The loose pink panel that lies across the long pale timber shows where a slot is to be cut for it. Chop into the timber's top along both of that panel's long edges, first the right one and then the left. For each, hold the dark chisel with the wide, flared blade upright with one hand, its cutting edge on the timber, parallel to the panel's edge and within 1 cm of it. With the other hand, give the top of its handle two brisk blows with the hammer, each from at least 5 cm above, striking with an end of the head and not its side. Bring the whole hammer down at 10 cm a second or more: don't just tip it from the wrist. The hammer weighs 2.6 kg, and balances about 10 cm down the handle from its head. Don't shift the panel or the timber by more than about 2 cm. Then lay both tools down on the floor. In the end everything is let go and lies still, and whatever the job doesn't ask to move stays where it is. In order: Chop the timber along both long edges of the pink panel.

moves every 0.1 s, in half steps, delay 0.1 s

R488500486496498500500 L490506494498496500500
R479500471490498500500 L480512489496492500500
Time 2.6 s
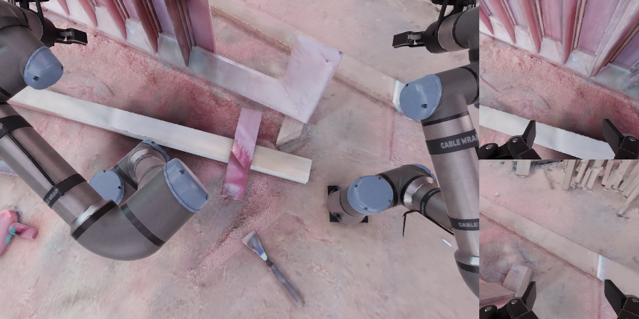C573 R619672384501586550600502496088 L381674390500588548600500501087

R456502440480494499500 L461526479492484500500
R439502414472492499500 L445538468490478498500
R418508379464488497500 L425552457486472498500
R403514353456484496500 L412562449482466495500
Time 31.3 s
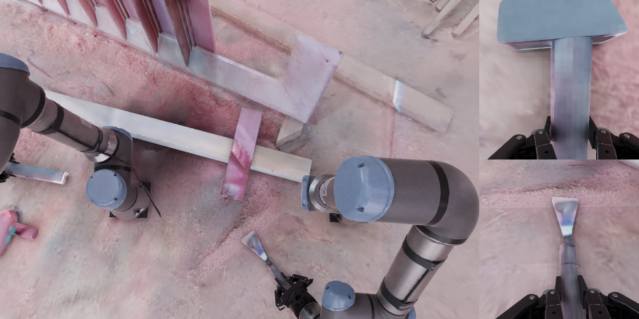C573 R534775226463579548578499562025 L283773323498600507514494599047

L496498498
L496498498
R500500502502500500519 L496498498500500502518
R500502502502500500519 L496500498500500502518
R500500502502500500532 L496498498500500502531
R500500502500500500532 L496498498500500502531
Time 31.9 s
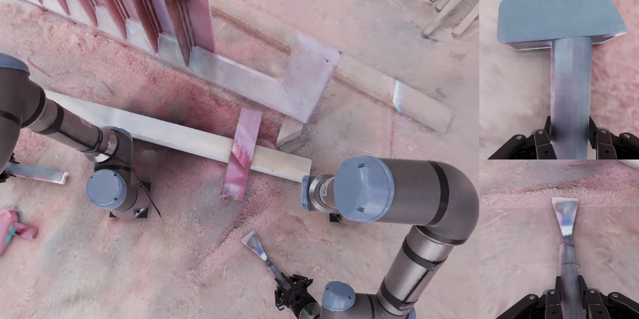C573 R534775226463579548578499562027 L283773323498600507514494599050

R500490500500500500540 L498488500500500500535
R500480500500500500528 L500478500500500500522
R500446500500500500535 L500444500500500500510
R500414498498500500531 L498410500500500500509
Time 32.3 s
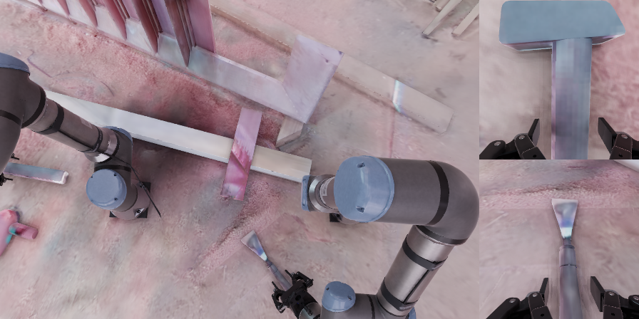C573 R534774226463579549578499562061 L283773323498600507514494599082

R500378498498500500523 L498376500
R500354500498500500518 L498352500
R500358500498500500506 L498356500
R500370502 L500368500
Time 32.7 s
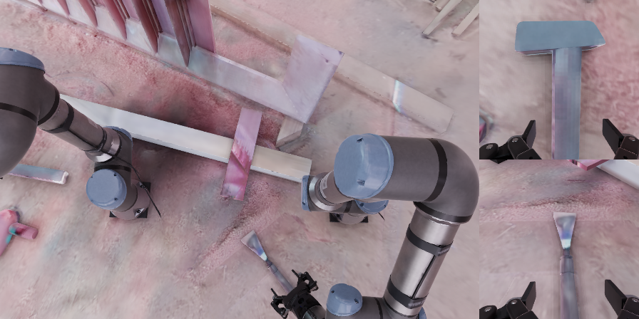C573 R534764226462579548578499562088 L283762323498600507514494599087

R500406502 L500404500
R500440502 L500438500
R500466500 L500464500
R500482500 L500480500
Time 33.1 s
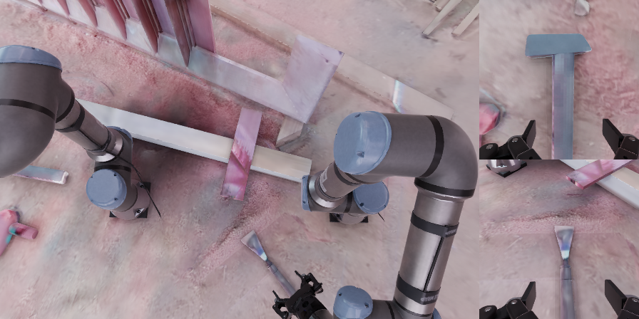C573 R534749226462579548578499562088 L283748323498600507514494599087

R500492500 L500488500
R500496500 L500492500
L500496500
hold
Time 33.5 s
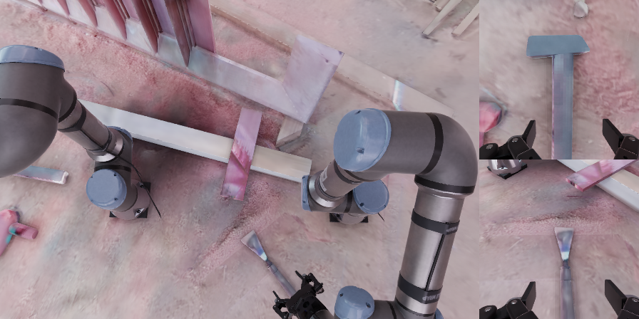C573 R534748226462579548578499562088 L283746323498600507514494599087

hold
hold
hold
hold
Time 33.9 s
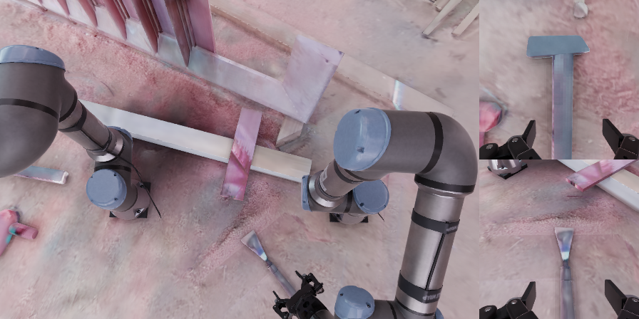C573 R534747226462579548578499562088 L283746323498600507514494599087

hold
hold
hold
hold
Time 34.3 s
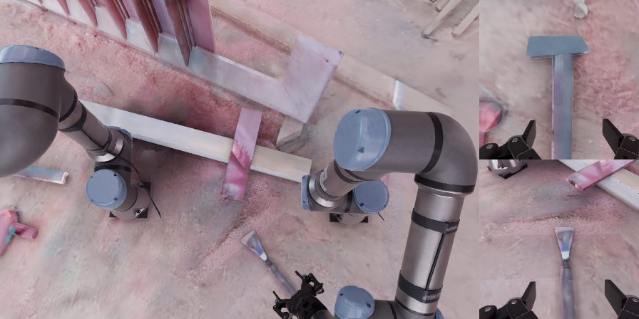C573 R534747226462579548578500562088 L282746323498600507514494599087

hold
hold
hold
hold
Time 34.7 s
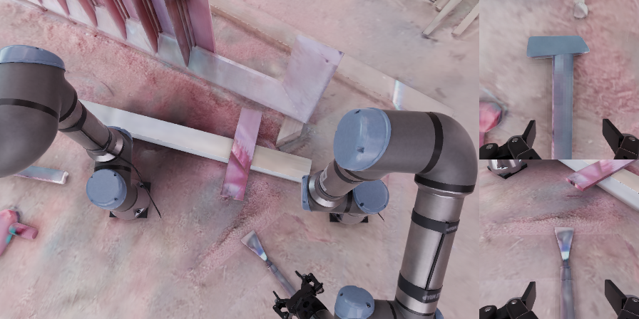C573 R534748226463579548578500562088 L283746323498600507514494599087

done
